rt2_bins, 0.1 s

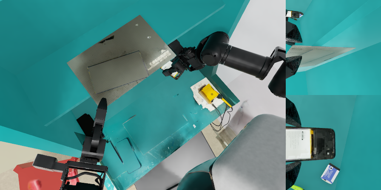R 538 -162 92, 38 18 -91, 43 -90 1, 72. L 383 197 490, 83 -50 -24, 7 -34 94, 27. Camera 209 151 1083, 24 -12 -96, -43 -90 0

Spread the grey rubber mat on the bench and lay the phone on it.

0 128 128 128 128 128 128 111 128 128 131 129 129 129 235
